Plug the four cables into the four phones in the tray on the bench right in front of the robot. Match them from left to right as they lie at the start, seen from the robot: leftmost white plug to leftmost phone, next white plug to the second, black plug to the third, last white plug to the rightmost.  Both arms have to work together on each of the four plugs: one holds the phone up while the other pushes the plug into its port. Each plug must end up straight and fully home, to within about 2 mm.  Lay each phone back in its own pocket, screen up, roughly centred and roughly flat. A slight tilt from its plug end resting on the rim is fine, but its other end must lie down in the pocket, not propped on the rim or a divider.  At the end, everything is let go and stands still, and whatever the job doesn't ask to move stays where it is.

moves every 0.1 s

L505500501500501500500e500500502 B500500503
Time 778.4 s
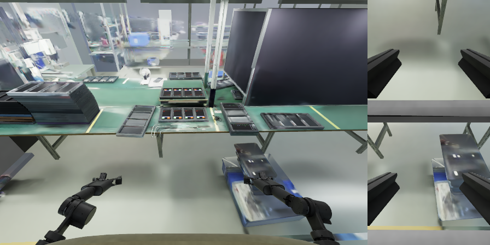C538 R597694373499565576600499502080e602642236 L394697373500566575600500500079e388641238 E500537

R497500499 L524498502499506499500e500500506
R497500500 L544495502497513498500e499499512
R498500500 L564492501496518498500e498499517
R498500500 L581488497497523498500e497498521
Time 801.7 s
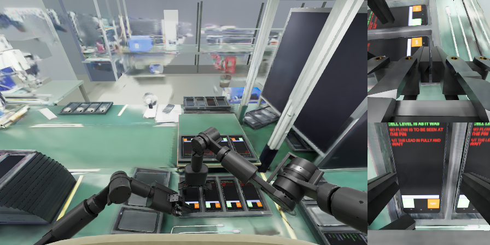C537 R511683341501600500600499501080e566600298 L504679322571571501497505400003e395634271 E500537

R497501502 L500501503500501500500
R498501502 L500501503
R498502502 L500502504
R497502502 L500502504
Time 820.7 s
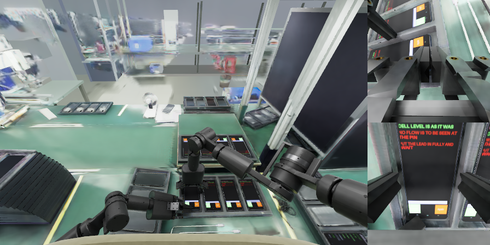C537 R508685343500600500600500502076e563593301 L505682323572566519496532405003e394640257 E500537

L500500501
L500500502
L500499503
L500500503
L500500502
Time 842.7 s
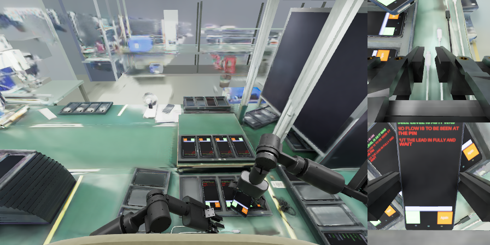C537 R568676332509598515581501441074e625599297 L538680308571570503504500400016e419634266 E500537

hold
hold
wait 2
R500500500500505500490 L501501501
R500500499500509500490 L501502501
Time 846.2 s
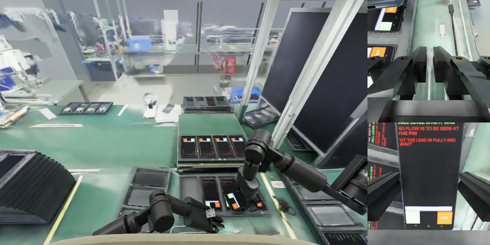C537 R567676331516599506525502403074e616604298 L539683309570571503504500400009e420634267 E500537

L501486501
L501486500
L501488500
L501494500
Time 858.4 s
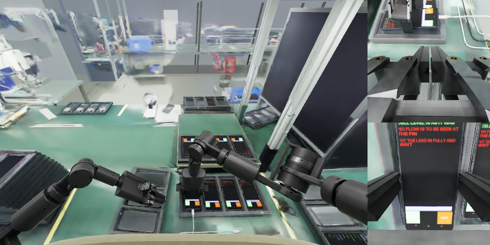C537 R508684342500600510600500500074e570596302 L475669327571571502502500400003e372628274 E500537

hold
R500501500
R500501500 Le495497502
R499501500 Le495497502
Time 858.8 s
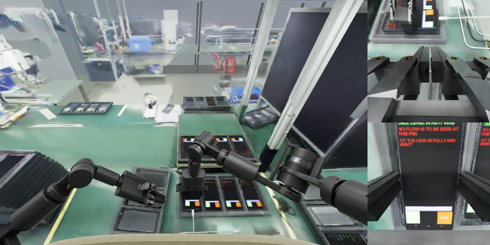C537 R508685342500600509600499500074e570596301 L475668327571571502502500400003e372628274 E500537

R500502500500500500514
R500503500500500500505
R500503500500500500505
R500503500
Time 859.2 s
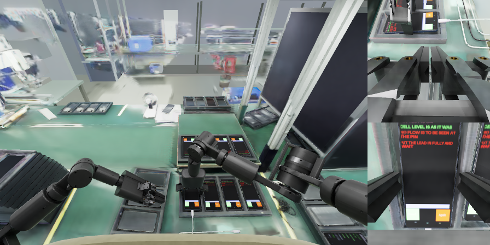C537 R508685342500600510600500501076e570596301 L475668327571571502502500400003e371627274 E500537

R500502500
hold
hold
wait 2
R499497500
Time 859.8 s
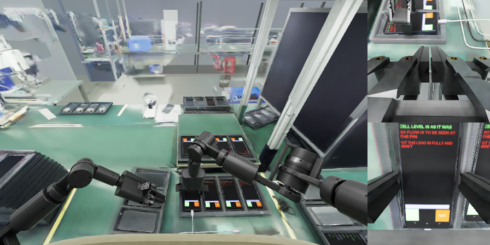C537 R508685342500600509600500501077e570596301 L475668327571571502502500400003e371627274 E500537

R498493500
R504492498497500500500
R509492496494499500500
R510491495493499500500
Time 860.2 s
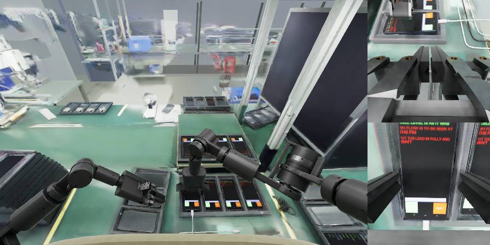C537 R509683340500600504600500502077e570595302 L475668327571571502502500400003e371627274 E500537

R509494498494500500500
R503498499
R500499500
hold
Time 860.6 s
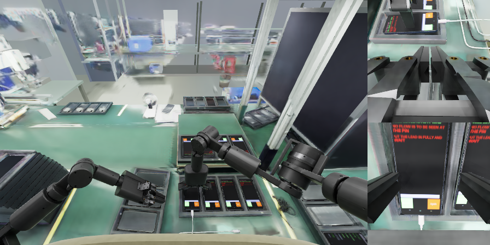C537 R511682340500600501600500502077e571594303 L475668327571571502502500400003e372627274 E500537

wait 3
B500495500
B500490500
B501486500
B501482500
B501481500
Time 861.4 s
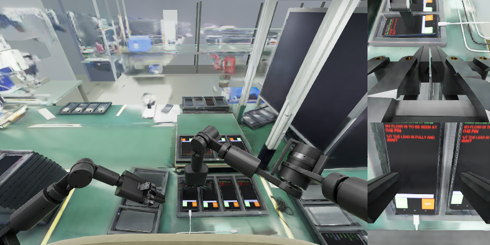C538 R513682338500600501600500502077e572595301 L477669325571571502503500400003e373628271 E500537

B501481500
B501481500
B501481500
B502481500
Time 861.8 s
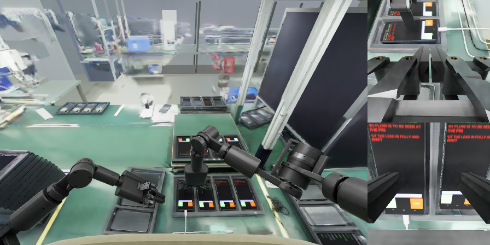C538 R515684341500600500600500502077e574596304 L479671328571571502503500400003e375629274 E500537

B502481500
B502481500
B502481500
B502481500
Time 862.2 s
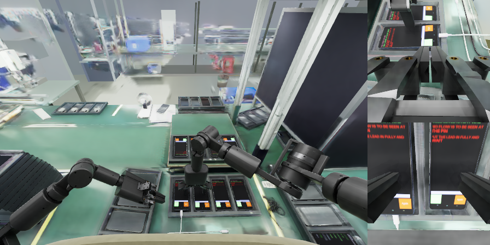C537 R514678338500600500600500503077e574590301 L478665325571571502503500400003e375624271 E500537

B502481500
B502481500
B502481500
B501481500
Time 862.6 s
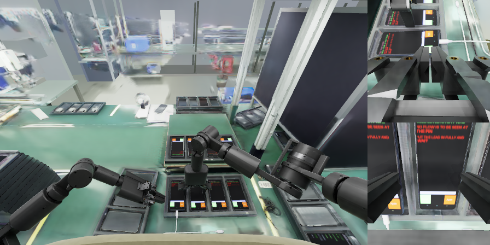C538 R512682342500600500600500502077e571594305 L476669329571571502503500400003e372628275 E500537

B501481500
B502481500
B502481500
B502486500
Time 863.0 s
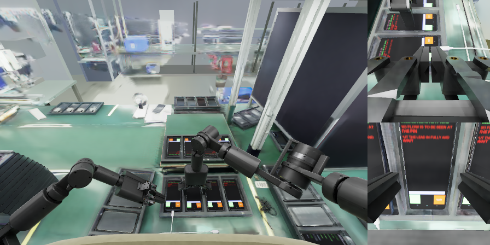C538 R514684344500600500600500502077e573596307 L478671331571571502503500400003e374629278 E500537

B501491500
hold
hold
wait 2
L517509498500501500500e514506500
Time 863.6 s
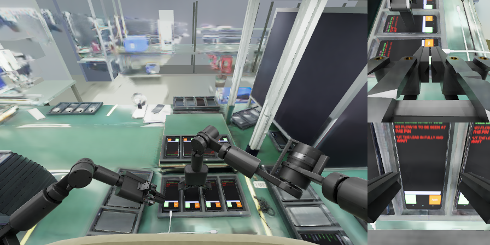C537 R512682342500600500600500503077e572594305 L477669329571571502503500400003e376628274 E500537

L556524492502503500500e546516499
L588527484504505499500e570520496
L577516483505505499500e560513495
L536504492503503500500e528504498
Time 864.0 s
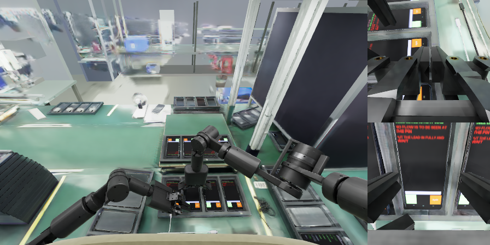C537 R512682342500600500600500503077e572594305 L506677323571570501497505400003e395634274 E500537

L507500499
hold
hold
hold
L499501501e500501498
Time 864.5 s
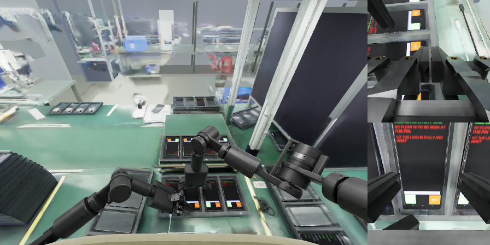C537 R512682342500600500600500503077e572594305 L506678323571570501497505400003e397634274 E500537

L497501503e501501497
L496501503e501502497
L498501502e501501498
hold
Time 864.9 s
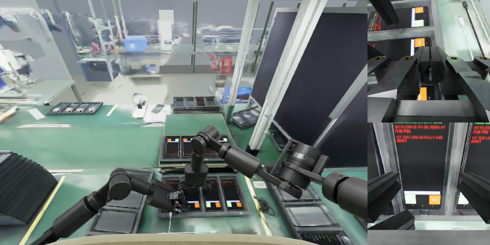C537 R512682342500600500600500503077e572594305 L505678325571571502497506400003e397634273 E500537

hold
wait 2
R499501501 L501500500
R499502502 L501501501
R498503502 L501502501
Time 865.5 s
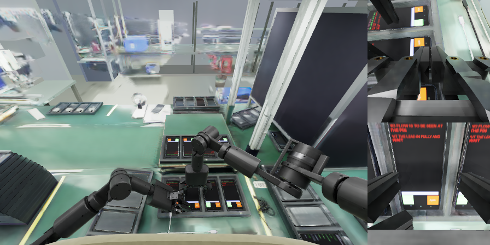C537 R513683342501600499600499502077e571594305 L505678325570571501496506400003e397634273 E500537

R498502502 L501502502
R498502502 L501502502
R498502503 L501502502
R498502503 L502501501500499499500
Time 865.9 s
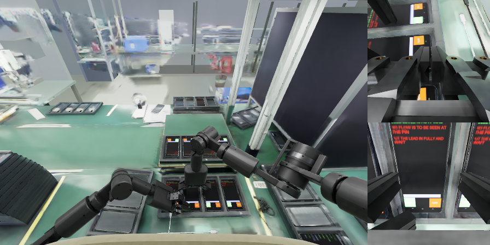C537 R512684343501600499600499502077e570593305 L505680325570571501497505400003e398634273 E500537

R498502502 L502501502
R498502502 L501502502
R498501502 L501501501
hold
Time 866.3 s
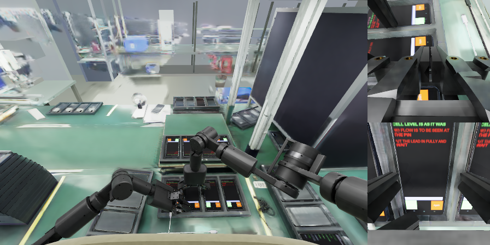C537 R511684343501600499600499502077e568592305 L505680326571570502497505400003e398634273 E500537

hold
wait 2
R499502502501501500500 L501502501
R497504503 L502504502499501500500
R496505503 L501504501
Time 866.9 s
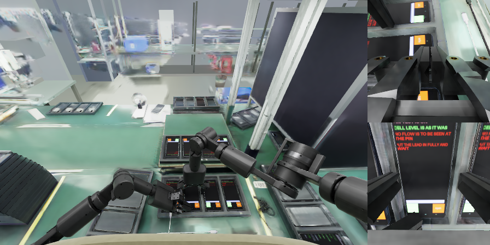C537 R511685344501600500600499502077e568592305 L506681326571571501497504400003e399634273 E500537

R496505502 L500502500
R497502501 L499502499
R498501501 L500501497
R500502500 L501500496
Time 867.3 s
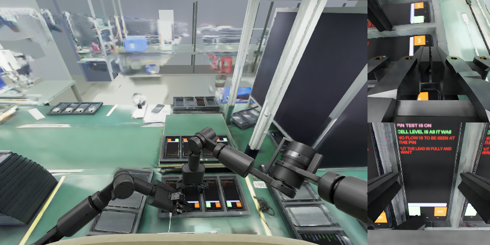C537 R510686345501600501600499503077e566591304 L506682326571570500496504400003e399634273 E500537

L502500495
R500501500 L501500496
L500502499
L499503500
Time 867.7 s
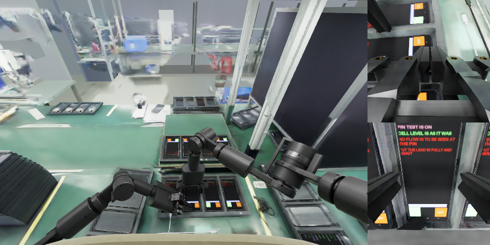C537 R509686346500600501600499502077e566591304 L506681325571570501497505400003e399634272 E500537

L499503500
L499503500
L499504501
L499503500
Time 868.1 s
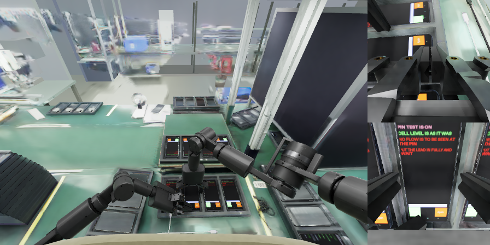C537 R509686346500600501600499502077e566591304 L506682325572570501497505400003e398635272 E500537

L500500501504500500500
L500499503508500500500
L500499504509500500500
L500499504508500500500
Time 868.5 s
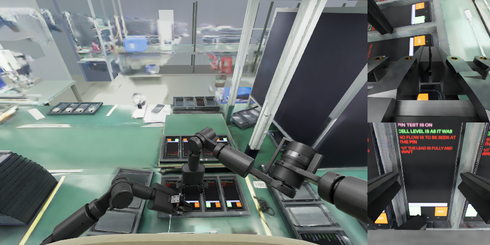C537 R509686346500600501600500502077e566591304 L506682326572569508497515401003e397636268 E500537

L501499503512500500500
L502499502517500499500
L501500501511500499500
hold
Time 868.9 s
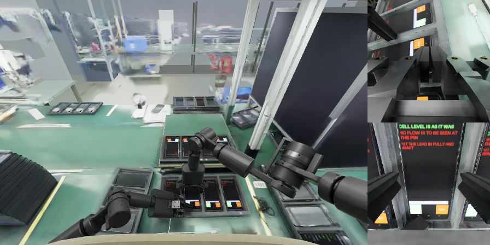C537 R509686346500600501600500502077e566591304 L507682326572567518497530405004e396639261 E500537

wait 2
L500499501
R500501500 L501499503
L501498504
L501498504
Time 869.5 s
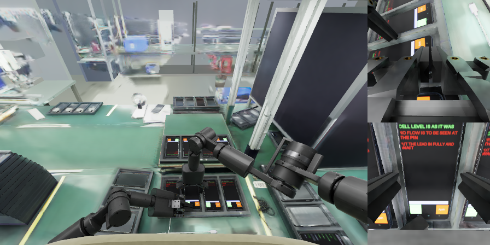C537 R509686346500600501600500502077e566591304 L507682326572567518496530405004e396639262 E500537

L501497503
L501496502
L500494502
L500494501
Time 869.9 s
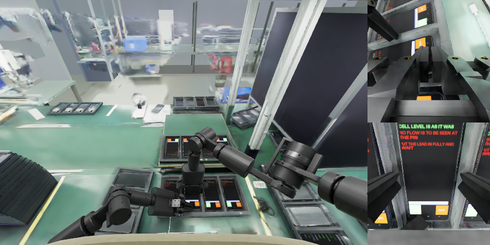C537 R509686346500600501600500502077e566591304 L507681327572567518496529404004e396638263 E500537

L500494502e506501499
L500494502e506501499
L500493502
L500493502
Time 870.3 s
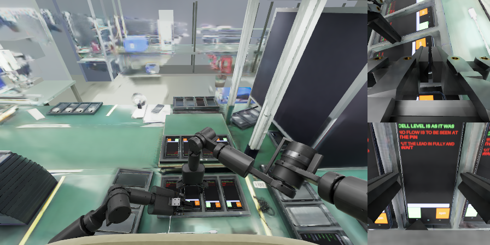C537 R509686346500600501600500502077e566591304 L507679327572567518496529404004e397638262 E500537

L500494502
L500493503
L500493503
L500493503
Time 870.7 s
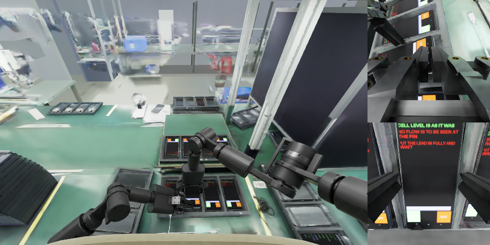C537 R509686346500600501600500502077e566591304 L507677327572567517496529404005e398638263 E500537

L500493503
L500493503
L500496502
L500498502
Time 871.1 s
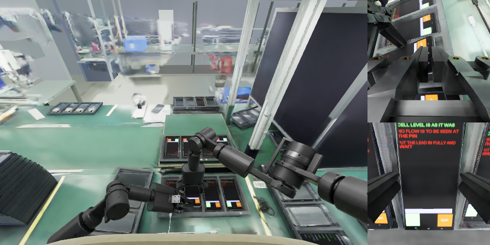C537 R509686346500600501600500502077e566591304 L507675327572567517496529404005e398638264 E500537

R500500500500500500487 L500498502
R500499500500500500487
R499499500500500500490 L500499499
R501500499500500500492 L500499496
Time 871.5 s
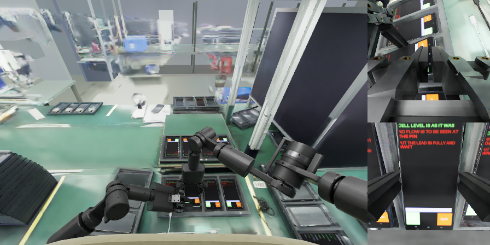C537 R509685346500600501600500502074e566591304 L507674328572567518496530405005e398638264 E500537

R500498499500500500492 L500500496
R501499500500500500492 L500501495
R500499500 L500499495
R499499499 L500498496
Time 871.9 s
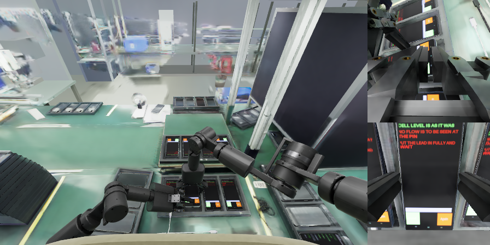C537 R509685346500600501600500502074e566591304 L507673328572566520497531405005e398638263 E500537

R500495499504500500490 L499494495495500500512e506499502
R500491499508500500490 L497490493492500500512e506497508
R501491499509500500490 L497487493491500500510
R501491499509500500490 L496487493491500500500
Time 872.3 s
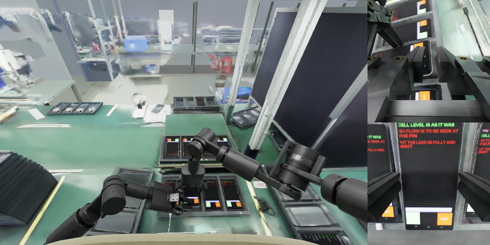C537 R508681345499599512600501501074e571595305 L506670324572569512497520402015e399637266 E500537

R501495500506499500490 L497491495494500500500
L499497498
hold
hold
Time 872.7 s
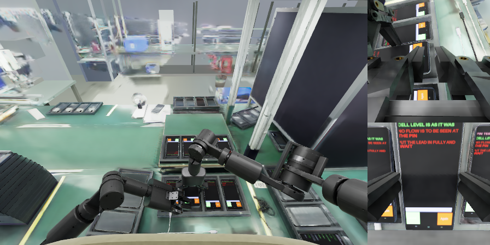C537 R508680345499599515600501502074e574596305 L505668323572569510497517402015e400636268 E500537

hold
R504499500500502500490e503501501
R514499501500506500490e513503502
R526498502500511501490e525505504
R539498501500516502490e538506505
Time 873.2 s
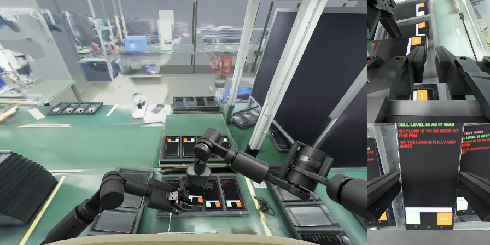C537 R516679346500599516599502489074e581598306 L505668323572569510497517402015e400636268 E500537

R549497498500518501490e546506504
R556497493500519500490e551505502
R560496489501520500490e554503499
R561496484500520499490e553502496
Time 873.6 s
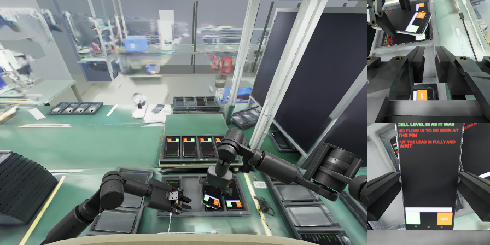C537 R539678343503599516592503460074e602599306 L505668323572569509497517402015e400636268 E500537

R557496481500518499490e548500494
R549496481500514499490e542498492
R539497483500510499490e532498493
R523498489500506499490e519498495
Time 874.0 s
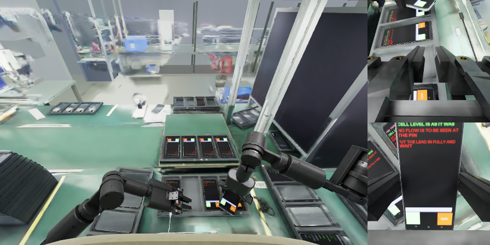C537 R558676336508599515582502443074e617599304 L505668323572569509497517402015e400636268 E500537

R510500496e506499498
R502500500
hold
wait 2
L515511489496499500500e509502495
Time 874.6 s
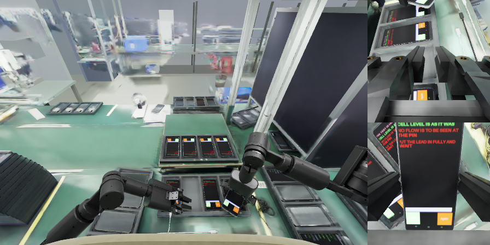C537 R560676335509598515581501442074e619599303 L506669323572569509497516401015e402637267 E500537

L550532463489497501500e531505485
L574542442486496501500e547505478
L562528448490498500500e539503481
L528510477496499500500e518500492
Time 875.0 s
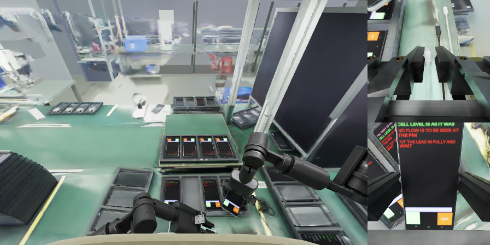C537 R560676335509598515581501442074e619599303 L530681303571571500501500400015e415638261 E500537

L506501497
hold
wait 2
R500500500500505500490 L500502500
R500500500500509500490 L501503501
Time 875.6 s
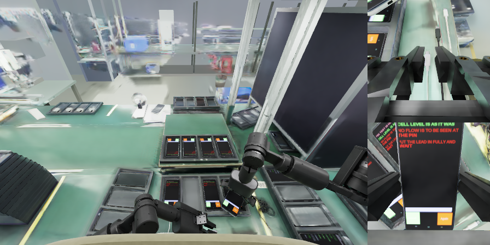C537 R559676334509599514579502439074e618599303 L531681304571570501502499400015e416638261 E500537

R500500499500510500490 L502503501
R499500500500509500490 L501502501
R499500500500509500490 L501502501
R500500500500510500490 L501503501
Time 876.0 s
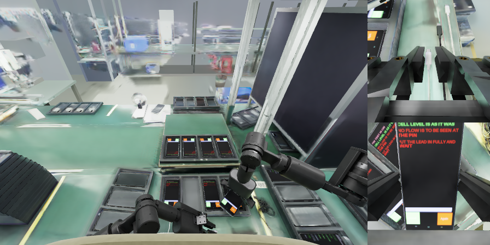C537 R559676334511599513571502429074e616600303 L531683304571571501502499400015e416638261 E500537

R500500500500510500490 L501504501
R500500500500508500490 L501503501
R500500499500511500490
R500500499500516500490
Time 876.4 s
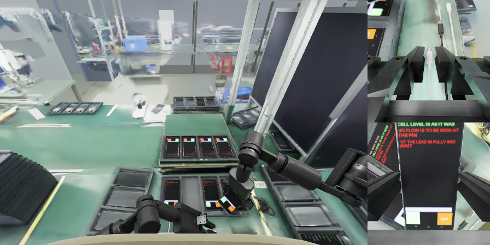C537 R559676334513599511556502417074e614601303 L531684304571571501502500400015e416638261 E500537

R500500500500518500490
R500500499500518500490
R500500499500518500490
R500500500500518500490
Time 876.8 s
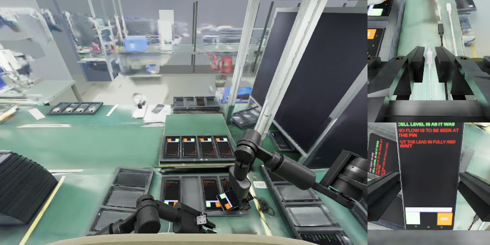C537 R559676334515599507531502405074e611603303 L531684304571571501502500400015e416638261 E500537

R500500500500510500490
hold
hold
hold
L501501500
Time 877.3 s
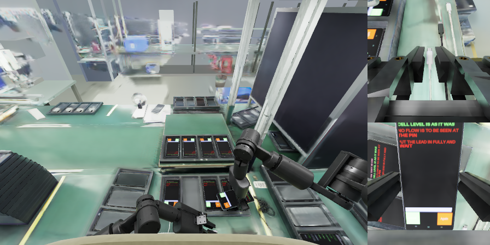C537 R560676334516599506525502403074e610604303 L531684304571571501502500400015e416638261 E500537

L502502500
L502502500
L502503500
L500504500
